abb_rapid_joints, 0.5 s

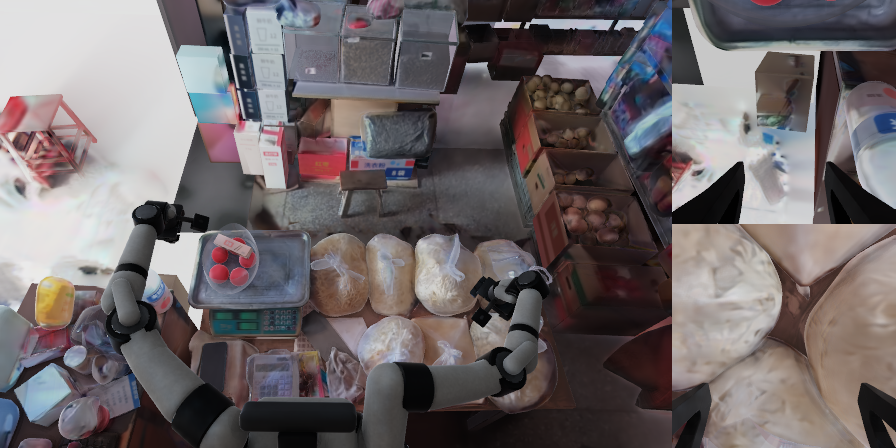R joints -38 65 -24 -58 -63 -67 -38, 408 -536 161, 12 -4 -99, 66 75 5, 84. L joints -85 47 -76 -52 0 -3 -72, 541 413 331, 14 14 -98, -99 2 -14, 46. Camera -122 -46 1345, 57 -1 -82, 1 -100 2
T_ROB_R: MoveAbsJ [-38.0,65.4,-24.5,-58.2,-63.2,-67.4,-38.0], vmax, fine, tool0;
T_ROB_R: g_MoveTo 84.4;
T_ROB_L: MoveAbsJ [-85.0,46.8,-76.5,-52.0,0.1,-3.3,-72.2], vmax, fine, tool0;
T_ROB_L: g_MoveTo 46.0;

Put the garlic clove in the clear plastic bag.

T_ROB_R: MoveAbsJ [-30.4,73.9,-29.6,-70.0,-62.5,-56.6,-26.7], vmax, fine, tool0;
T_ROB_R: g_MoveTo 67.1;
T_ROB_L: g_MoveTo 47.8;
